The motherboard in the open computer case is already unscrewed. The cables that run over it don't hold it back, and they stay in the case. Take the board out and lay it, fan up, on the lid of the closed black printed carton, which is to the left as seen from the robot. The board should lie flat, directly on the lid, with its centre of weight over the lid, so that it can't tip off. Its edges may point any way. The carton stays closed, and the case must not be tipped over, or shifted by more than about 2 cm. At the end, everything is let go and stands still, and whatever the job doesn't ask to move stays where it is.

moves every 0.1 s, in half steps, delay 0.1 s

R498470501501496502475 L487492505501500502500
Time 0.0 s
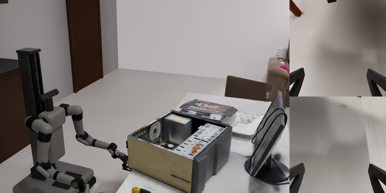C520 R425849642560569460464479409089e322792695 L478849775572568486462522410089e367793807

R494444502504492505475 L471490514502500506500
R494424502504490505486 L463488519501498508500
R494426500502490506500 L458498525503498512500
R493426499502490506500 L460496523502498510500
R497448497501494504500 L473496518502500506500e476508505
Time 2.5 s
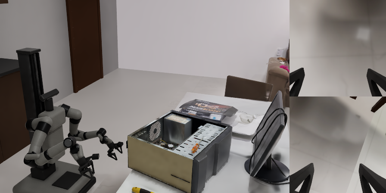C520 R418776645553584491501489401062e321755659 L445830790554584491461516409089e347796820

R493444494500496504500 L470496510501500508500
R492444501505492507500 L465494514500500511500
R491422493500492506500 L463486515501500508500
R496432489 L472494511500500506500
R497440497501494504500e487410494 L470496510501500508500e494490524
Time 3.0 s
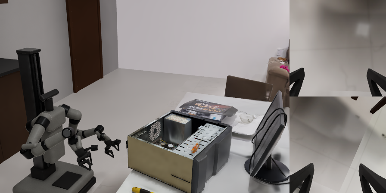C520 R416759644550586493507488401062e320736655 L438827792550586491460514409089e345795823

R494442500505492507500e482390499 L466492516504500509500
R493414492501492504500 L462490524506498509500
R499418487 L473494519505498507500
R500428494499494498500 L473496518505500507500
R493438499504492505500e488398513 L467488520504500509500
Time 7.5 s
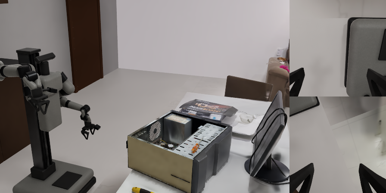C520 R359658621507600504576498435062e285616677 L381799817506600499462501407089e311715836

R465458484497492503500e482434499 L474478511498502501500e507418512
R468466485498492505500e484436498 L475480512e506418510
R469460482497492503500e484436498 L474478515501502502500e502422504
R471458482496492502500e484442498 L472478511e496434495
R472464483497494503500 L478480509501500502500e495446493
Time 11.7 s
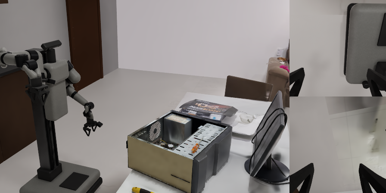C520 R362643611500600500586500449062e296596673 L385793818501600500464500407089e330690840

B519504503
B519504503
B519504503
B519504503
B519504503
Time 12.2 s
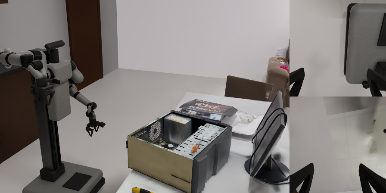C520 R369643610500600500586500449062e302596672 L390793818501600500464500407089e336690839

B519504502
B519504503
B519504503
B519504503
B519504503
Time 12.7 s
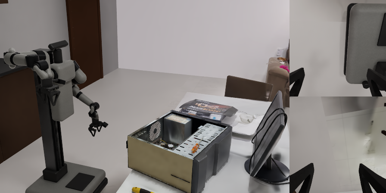C520 R377643609500600500587500450062e309596671 L396793817501600500465500406089e341690837

B518504503
B518504503
B518504503
B519504503
B519504503
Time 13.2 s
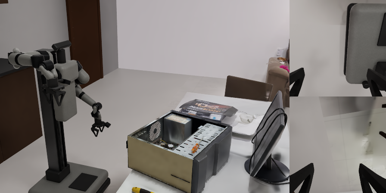C520 R384643608500600500587500451062e316596669 L401793816501600500466500406089e346690836

B519504503
B519504503
B519504502
B519504502
B519504503
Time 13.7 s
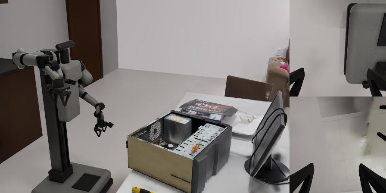C520 R391643607500600500587500451062e323596668 L407793816501600500466500406089e352690835

B519504503
B519503503
B519503503
B519504503
B518504503
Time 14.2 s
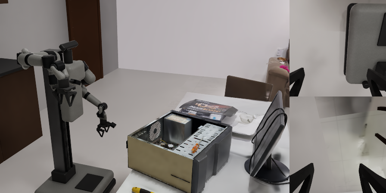C520 R398643606500600500588500452062e329596667 L413793815501600500467500406089e357690834

B518504503
B518504503
B519504503
B519504503
B519504503
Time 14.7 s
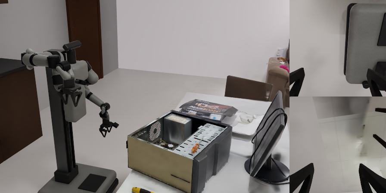C520 R405643606500600500588500453062e336596665 L418793814501600500468500405089e363690833

B519504503
B519504503
B519504503
B519504503
B519504503
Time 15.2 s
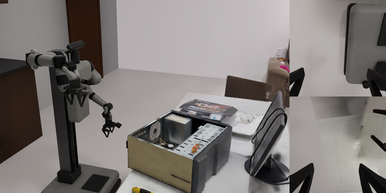C520 R412643605500600500588500453062e343596664 L424793814501600500469500405089e368690832

B519504503
B519504503
B519504503
B519504503
B518504503
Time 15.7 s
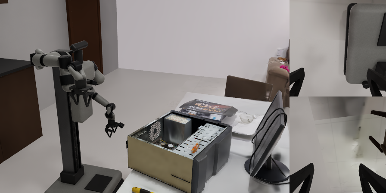C520 R419643605500600500589500454062e349596663 L429793813501600500469500405089e373690831

B518504502
B518503502
B519503503
B519504503
B519504503
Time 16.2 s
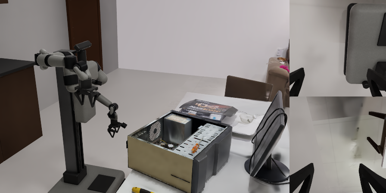C520 R427643604500600500589500454062e356596662 L435793813501600500470500405089e379690830

B519504503
B519504503
B519504503
B519504503
B519504503
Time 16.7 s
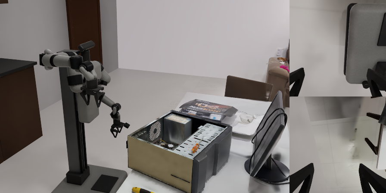C520 R434643603500600500589500455062e363596661 L441793812501600500471500404089e385690829

B519504503
B519504503
B519504503
B519504503
B518504503
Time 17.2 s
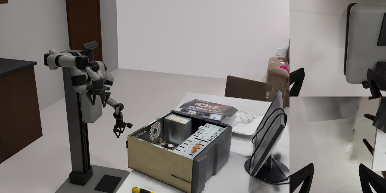C520 R441643603500600500590500456062e369596660 L446793812501600500471500404089e390690829

B518504503
B518504503
B519503503
B519503503
B519503503
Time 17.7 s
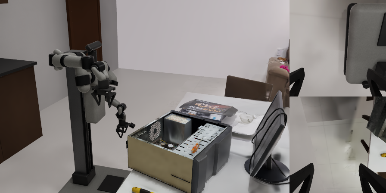C520 R448643603500600500590500457062e376596659 L452793812501600500472500404089e396690828

B519504503
B519504502
B519504503
B519504503
B519504503
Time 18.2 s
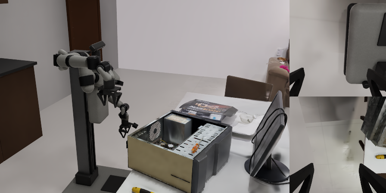C520 R455643602500600500590500457062e383596658 L458793811501600500473500404089e401690827

B519504503
B519504503
B519504503
B519504503
B519504503
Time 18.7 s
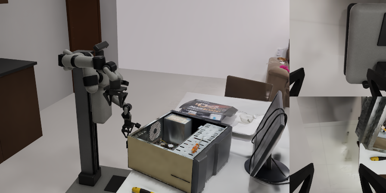C520 R463643602500600500591500458062e390596657 L463793811501600500474500404089e407690826

B519504503
B519504503
B519504503
B519504503
B518504502
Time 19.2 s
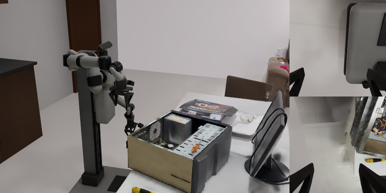C520 R470643602500600500591500459062e397596657 L469793811501600500474500403089e413690826

B518504502
B518504503
B519503503
B519503503
B519503503
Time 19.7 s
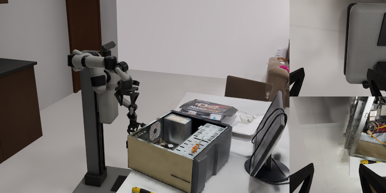C520 R477643602500600500591500459062e404596656 L475793811501600500475500403089e418690825

B519504503
B519504503
B519504503
B519504503
B519504503
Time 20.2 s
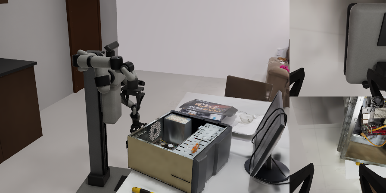C520 R484643601500600500592500460062e410596655 L480793810501600500476500403089e424690825

B519504503
B519504503
B519504503
B519504503
B519504503
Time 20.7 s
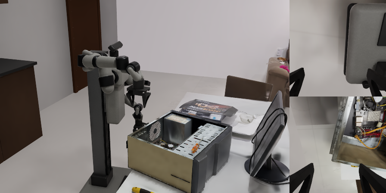C520 R492643601500600500592500461062e417596655 L486793810501600500476500403089e429690824

B519504503
B519504503
B519504503
B519504503
B519503503
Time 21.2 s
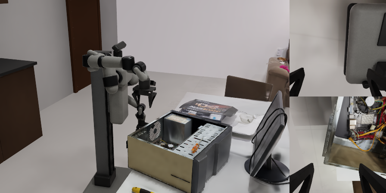C520 R499643602500600500592500461062e424596654 L492793810501600500477500403089e435690824

B519503503
B518503502
B518504503
B518504503
B519504503
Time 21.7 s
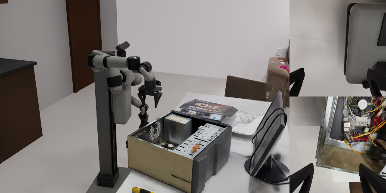C520 R506643601500600500592500462062e431596653 L497793810501600500478500402089e440690823

B519504503
B519504503
B519504502
B519504503
B519504503
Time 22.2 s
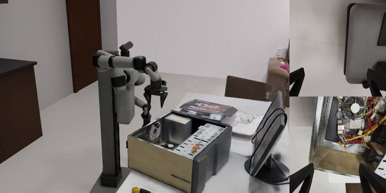C520 R513643602500600500593500463062e438596653 L503793810501600500479500402089e446690823

B519504503
B519504503
B519504503
B519504503
B519503503
